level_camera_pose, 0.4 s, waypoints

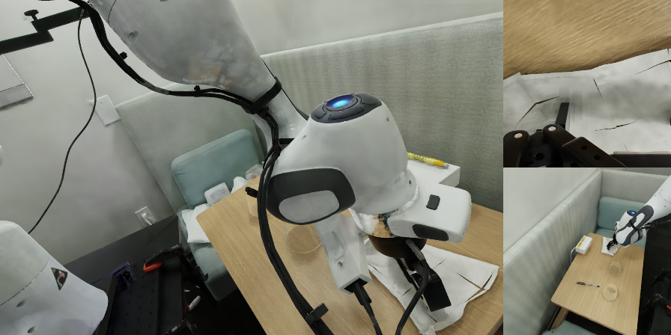R 135 441 262, 19 98 0, -3 1 100, 88. Camera 447, -17 47 86, 94 34 0
R534610315519598500497501600088

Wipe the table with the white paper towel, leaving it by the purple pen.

R529612333517599501491500600088
